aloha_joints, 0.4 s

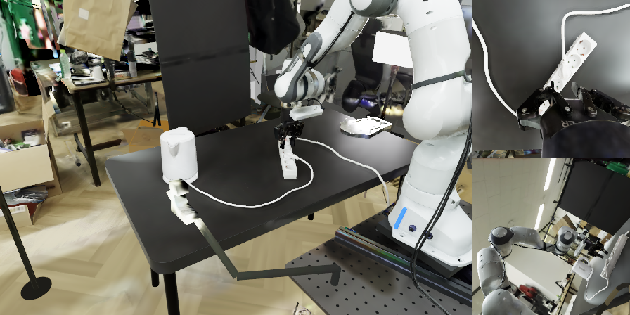R joints -5 30 3 -120 0 149 -1, 573 -19 82, -3 2 -100, 1 100 2, 50. Camera -342 790 680, 75 -46 -48, -52 -85 0
[-0.082, 0.529, 0.046, -2.093, 0.000, 2.600, -0.025, 0.57]

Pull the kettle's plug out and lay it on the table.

[-0.080, 0.431, 0.060, -2.220, -0.024, 2.660, -0.080, 0.56]
